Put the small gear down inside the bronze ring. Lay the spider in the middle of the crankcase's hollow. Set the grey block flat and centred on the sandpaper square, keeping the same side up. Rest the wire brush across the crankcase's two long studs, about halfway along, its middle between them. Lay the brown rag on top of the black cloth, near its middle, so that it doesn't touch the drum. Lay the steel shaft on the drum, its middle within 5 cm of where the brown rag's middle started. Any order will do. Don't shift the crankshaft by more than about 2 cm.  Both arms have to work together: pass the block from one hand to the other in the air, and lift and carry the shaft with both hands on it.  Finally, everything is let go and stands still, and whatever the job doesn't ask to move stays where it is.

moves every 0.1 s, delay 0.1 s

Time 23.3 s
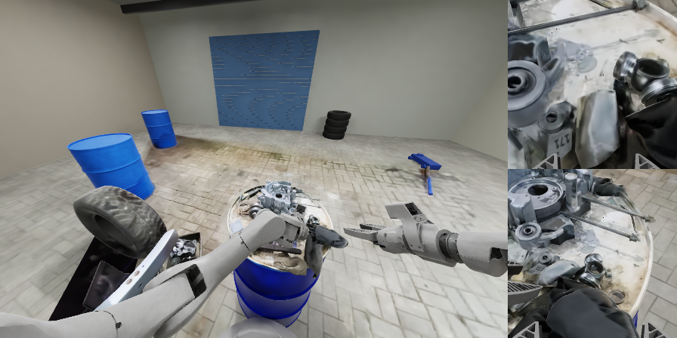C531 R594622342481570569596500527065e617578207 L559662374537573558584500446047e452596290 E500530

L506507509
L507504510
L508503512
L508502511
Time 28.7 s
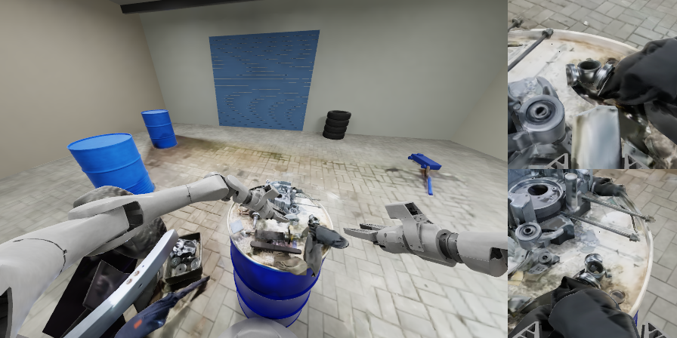C531 R594622342481570569596500527065e617578207 L533645375573567514520499402033e413558307 E500530

L425500498502513502490e473478489
L423501491501513503490e475480488
L426501487501512504490e478482488
L434502484500510505490e482485489
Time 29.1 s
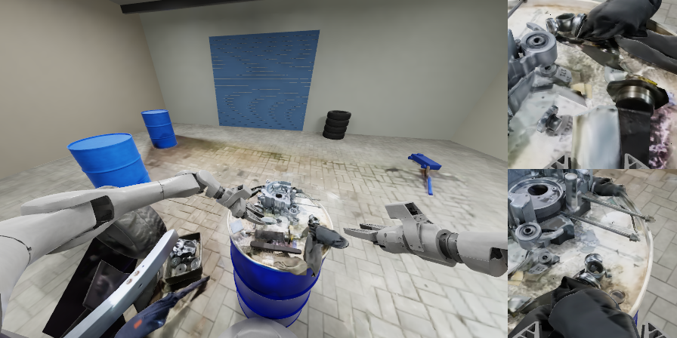C531 R594622342481570569596500527065e617578207 L504647369572570500500500400033e404551303 E500530

L449501486500507504490e486489491
L468500492500504502490e492493494
L486499498e497497498
L497499501
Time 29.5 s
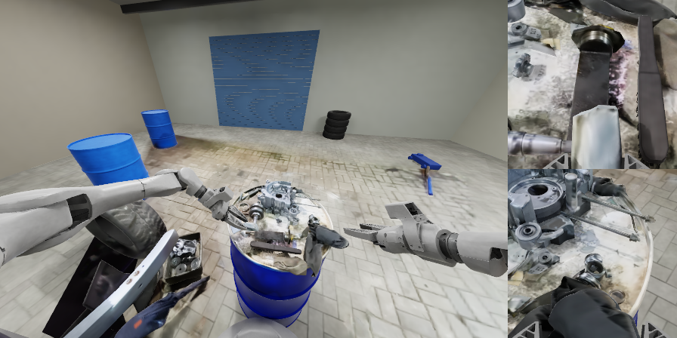C531 R594622342481570569596500527065e617578207 L489647365569572495493500400033e400547300 E500530

hold
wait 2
R498500501e499501501
R493501504501499501500e498505504
R486503509501497503500e496510508
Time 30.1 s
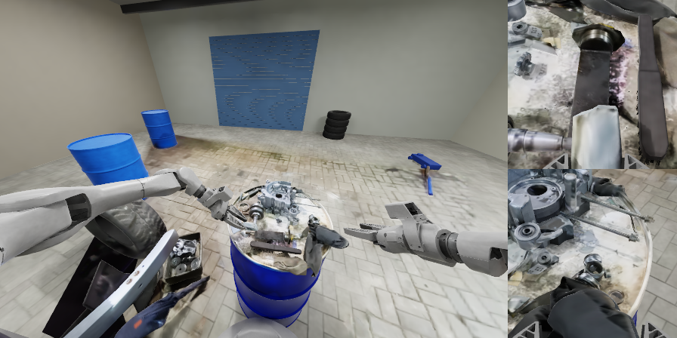C531 R593622342481570569596500527065e617579207 L489647366569572495493500400033e399547300 E500530

R479502515502496505500e495515514
R474502521503495507500e494519519
R466502524503493508500e492522524
R460499528504491508500e491523529
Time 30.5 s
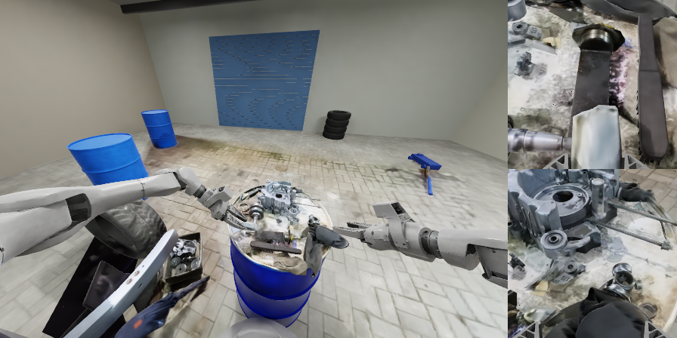C531 R584625347471567568594507533065e614585213 L489647366569572495493500400033e399547300 E500530

R453497531505490508500e490524534
R446495533505488508500e489523539
R441493532504486507500e488522545
R437490531505484506500e487519549
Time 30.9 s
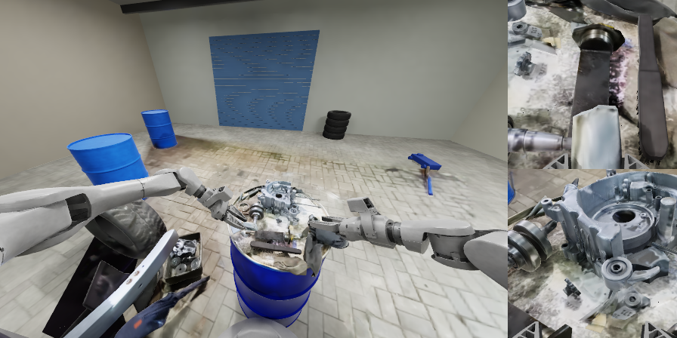C531 R562628356452561564586516549065e610594226 L489647366569572495493500400033e399547300 E500530

R434489527505483505500e487515550
R432488524504481503500e487511553
R433488520504480501500e487507556
R437489516504480499500e487502555
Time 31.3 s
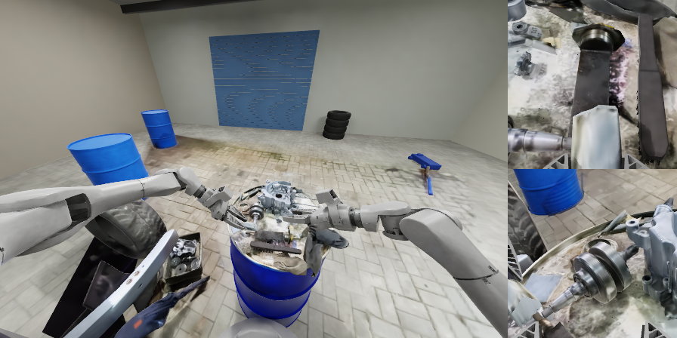C531 R534628363434556550569519570065e605600245 L489647366569572495493500400033e399547300 E500530

R441491511504479496500e487498554
R448492508505479494500e488493553
R456494505504480492500e490489550
R465498502503481490500e491485547
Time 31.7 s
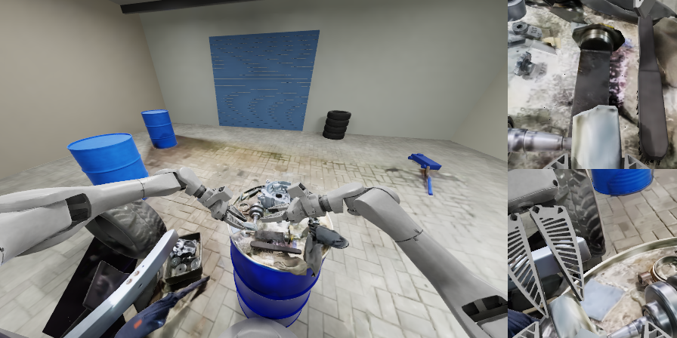C531 R508630363426561526542513590065e599598267 L489647366569572495493500400033e399547300 E500530

R476500503503483489500e493483544
R485503503503485488500e494481539
R493503504504486488500e495481535
R499503504503487488500e496480531
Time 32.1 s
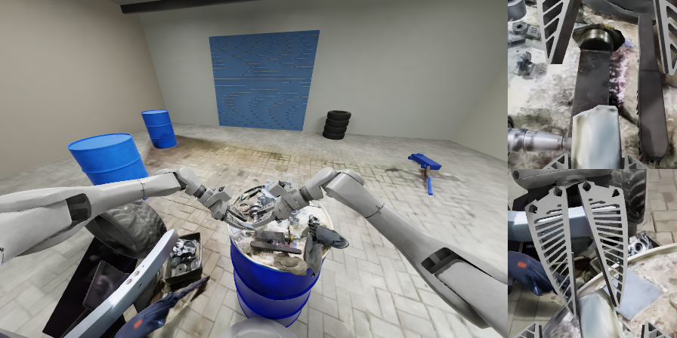C531 R501635361433574511522505597065e596592283 L489647366569572495493500400033e399547300 E500530

R504503505502490488500e496481527
R507501507503492489500e497483523
R508500506502494491500e498485517
R507500505501496494500e499489513
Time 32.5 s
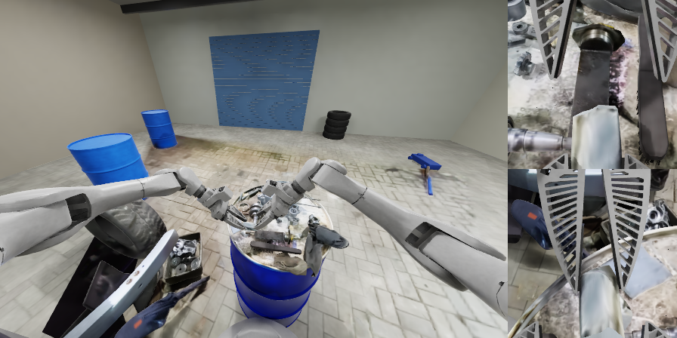C531 R504638361444582505511502599065e595586291 L489647366569572495493500400033e399547300 E500530

R504499504501497496500e499493508
R502498502e500497504
R499498501
hold
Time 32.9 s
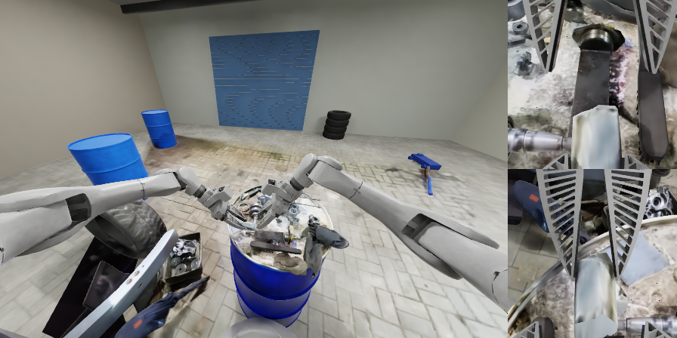C531 R505638363448585504508501600065e594584294 L489647366569572495493500400033e399547300 E500530

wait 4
R497504500500500500493
R494507501500500500493
R492509501
R493509501e504493504
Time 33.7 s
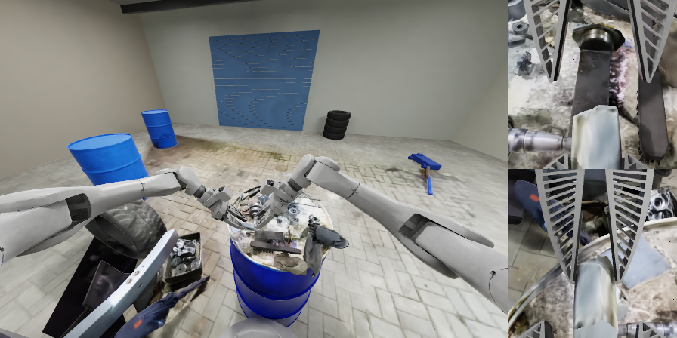C531 R504639363448585504508500600058e594584294 L489647366569572495493500400033e399547300 E500530

R494509501e507491504
R498502508
R496502505
R495504501500499501500
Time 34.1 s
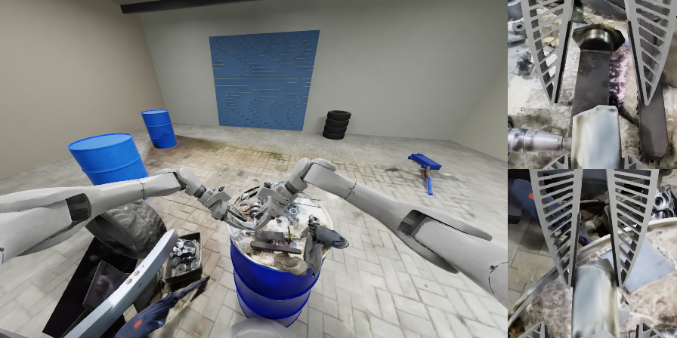C531 R501643363448585504508500600058e594582296 L489647366569572495493500400033e399547300 E500530

R496504501e502495503
R496505500e503494503
R498501505
R498501503
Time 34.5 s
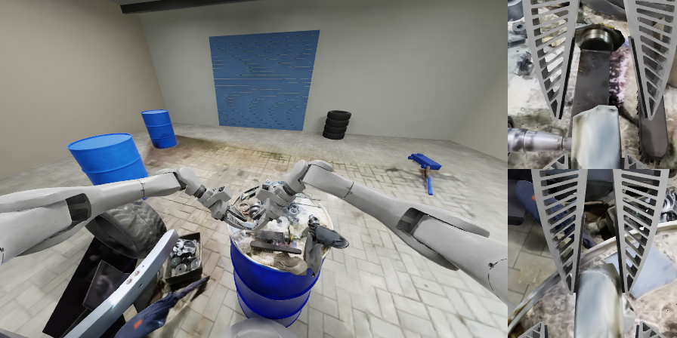C531 R500645363447585503506501600058e594582296 L489647366569572495493500400033e399547300 E500530

R497502501
R497503501
R497503501
R497503500
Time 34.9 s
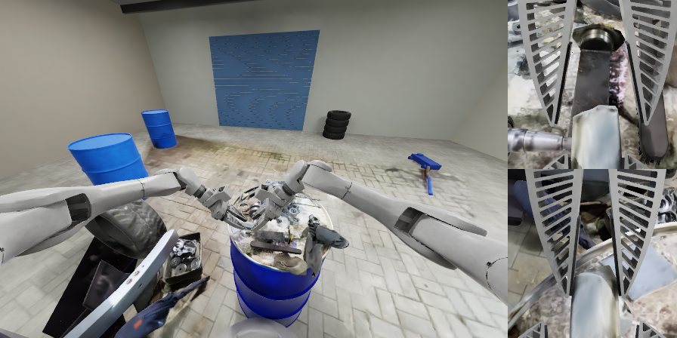C531 R499645363447585503507501600058e594581297 L489647366569572495493500400033e399547300 E500530

R498503500e502496502
R498503501e503495503
R500500504
R499500503
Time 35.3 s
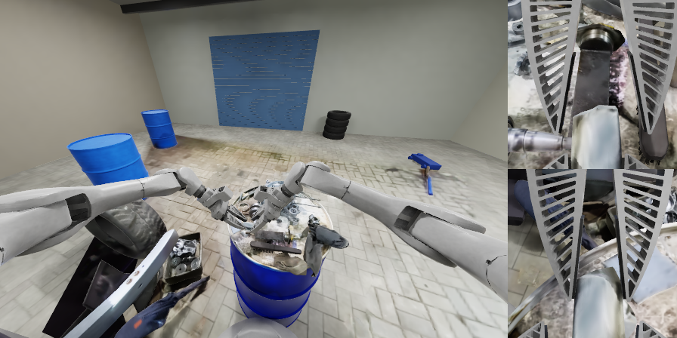C531 R498646363447585503506501600058e594581297 L489647366569572495493500400033e399547300 E500530

R498502501
R498502501
R498502501
R498502501
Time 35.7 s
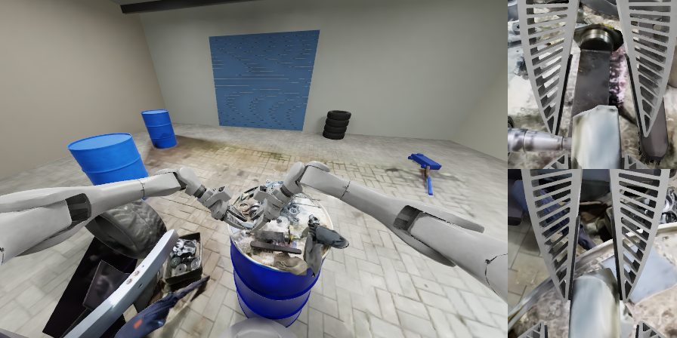C531 R497647363447585503507501600058e593581297 L489647366569572495493500400033e399547300 E500530

R498502500
R498502500
R499502500500500500493
R499502500500500500493
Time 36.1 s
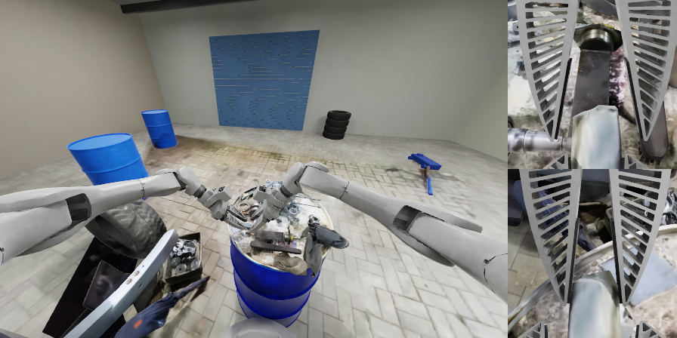C531 R497647363447585503506501600054e593581297 L489647366569572495493500400033e399547300 E500530

R500501501500500500486
R500501501501500500486
R500500500501500500486
R500500500500500500486
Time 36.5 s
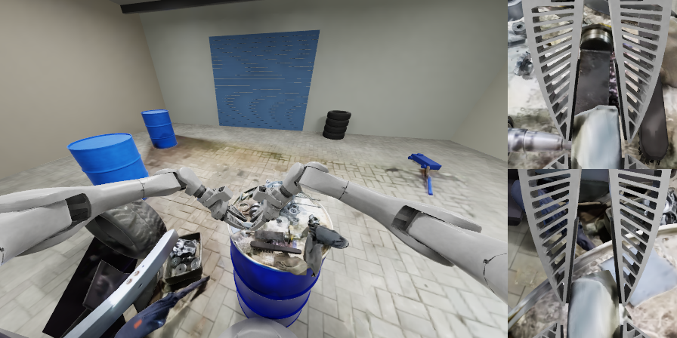C531 R497647364447585503506500600036e593581297 L489647366569572495493500400033e399547300 E500530

R500501499499500500486
R500501499500500500486
R500500500500500500493
R500500500500500500493
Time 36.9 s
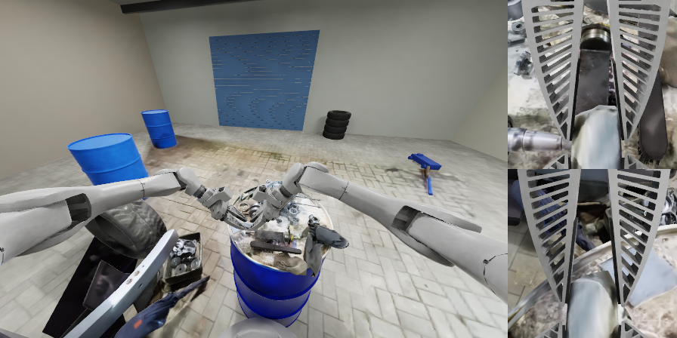C531 R497648364447585503506500600034e593581297 L489647365569573495493500400033e400547300 E500530

R500500500500500500493
hold
hold
hold
L500500500500500500524
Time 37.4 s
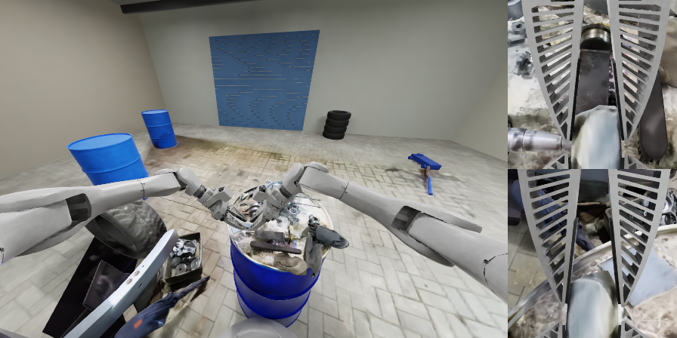C531 R497648364447585503506500600034e593581297 L489647365569573495493500400033e400547300 E500530

L500500500500500500524
L500500500500500500516
hold
hold
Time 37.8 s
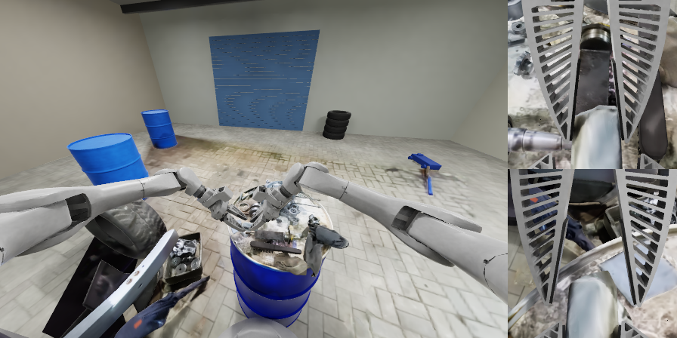C531 R497648364447585503506500600034e593581297 L489647365569573495493500400054e399547300 E500530

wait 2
L496496500
L492491500
L490488501
L492490501
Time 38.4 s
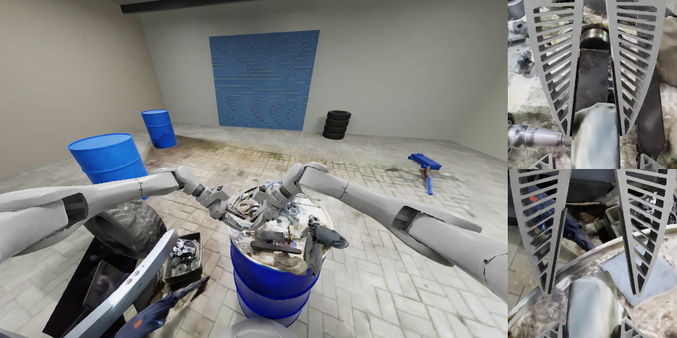C531 R497648364447585503506500600034e593581298 L487645366569573495493500400054e398546299 E500530

R496501502 L491493503
R492501505 L489494505
R489500508 L487494507
R490499509 L488495507e502492504
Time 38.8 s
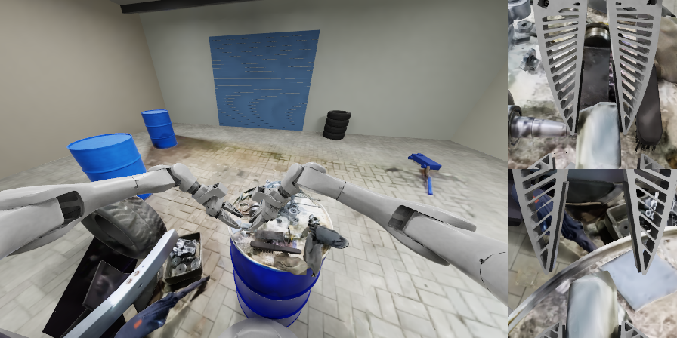C531 R495649364447585503506501600034e591581298 L483643367569573495493500400054e398545299 E500530

R490499508 L489495507e503491505
R490500508501501500490 L488492509
R489500508 L488493507
R491501508501502500490 L489496505
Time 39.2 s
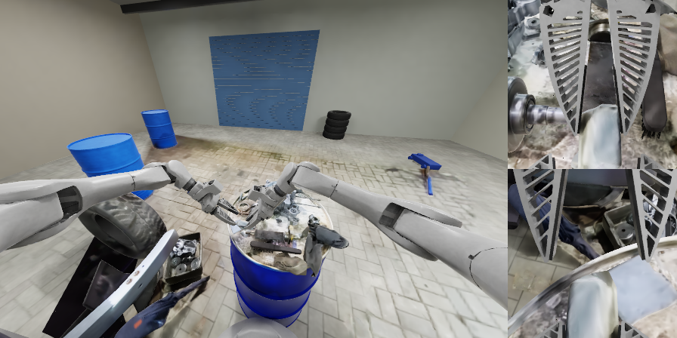C531 R490649367447585503507501600034e587582300 L477641370569573495493500400054e398542300 E500530

R493501508501506500490 L490496506
R495501507500509500490 L489495506
R494502503499510500490 L489494506
R494502502500509500490 L490494506e505492506
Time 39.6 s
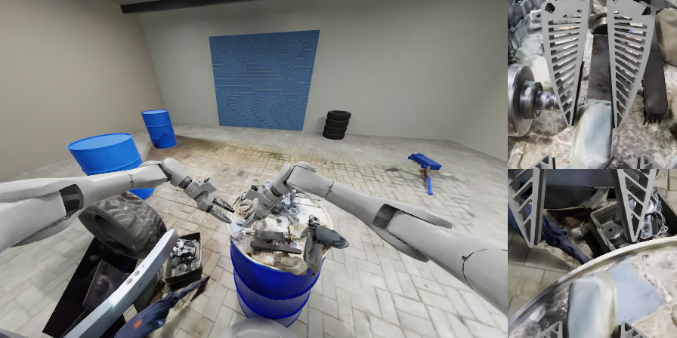C531 R488650370448585509518500598034e583584300 L473640372568573495493500400054e399541301 E500530

R493503502500508500490 L490494506e506492507
R493503503500509500490 L488491510
R493503503499510501490 L488493508
R493503501499509501490 L490497505
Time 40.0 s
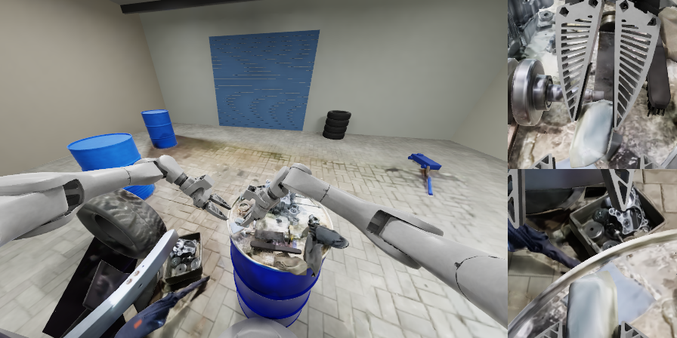C531 R487651372450585515528499596034e579587298 L468638374569573495493500400054e401540303 E500530

R493504501500509500490 L490496506
R493504501500509500490 L489494506
R493504501499509500490e486508494 L489494507e509494509
R495504502500509500490e487507495 L491495506e510494509
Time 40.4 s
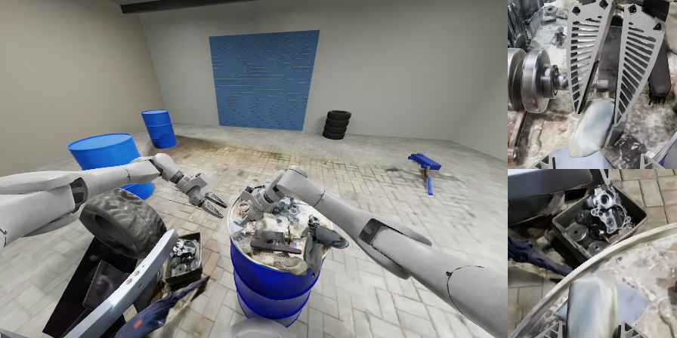C531 R484653373452585522542500591034e573591295 L463638376569572495493499400054e403540304 E500530

R495504505500513501490 L493492508
R493506504500516501490 L495495504
R493509505500515500490 L497499501
R495510508500514499490
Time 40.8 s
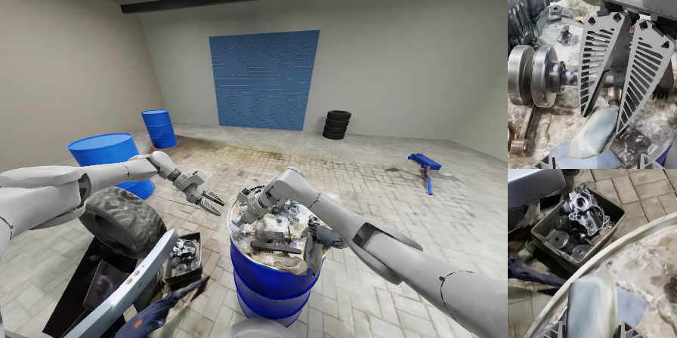C531 R481655375457585531558500581034e569593294 L460636378569573495493500400054e405538306 E500530

R496512504500508500490e492502499
R497514501 Le504495504
R500514504 Le505494504
R500506505 L501496504
